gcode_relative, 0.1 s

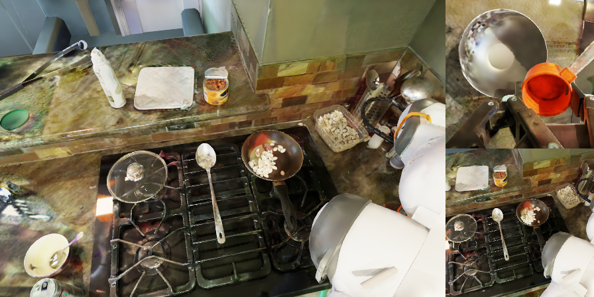R 352 -518 113, -28 17 -94, -9 97 21, 51. Camera 155 50 814, 58 -10 -81, -18 -98 0

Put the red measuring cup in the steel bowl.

G91 G1 X-4.5 Y-5.2 Z-2.1 A0.0 B0.0 C0.0 S11.3
